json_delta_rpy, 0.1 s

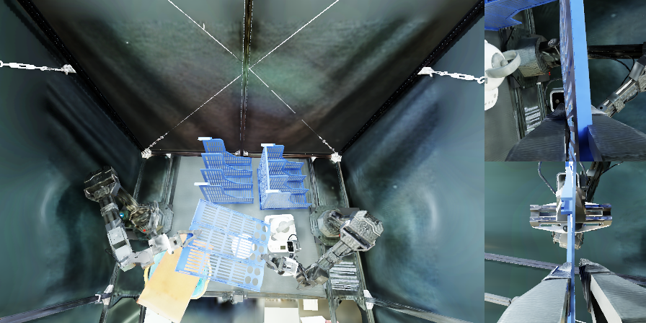R -164 -76 301, 40 83 40, 9 40 -91, 2. L -97 151 398, 48 -83 -28, -9 -37 93, 4. Camera -185 17 1139, 44 -1 -90, 2 -100 2

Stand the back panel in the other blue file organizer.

{"right": {"position": {"x": -0.4, "y": 0.2, "z": 0.4}, "grip": 0.42}, "left": {"position": {"x": 0.4, "y": 0.0, "z": 0.4}, "rotation": {"roll": -0.2, "pitch": 0.1, "yaw": 0.0}, "grip": 0.00}}
